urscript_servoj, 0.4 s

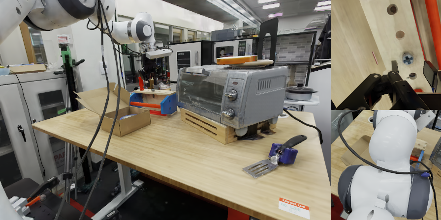R joints 15 48 -8 -59 6 113 -64, 782 144 159, 9 2 -100, -94 34 -8, 39. Camera -27 -453 320, 80 52 -30, 52 -85 -6
servoj([0.2605, 0.8455, -0.1327, -1.0301, 0.1112, 1.9789, -1.1122])
rq_move(137)

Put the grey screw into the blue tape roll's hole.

servoj([0.2578, 0.8836, -0.1305, -1.0258, 0.1137, 2.0176, -1.1137])
rq_move(138)
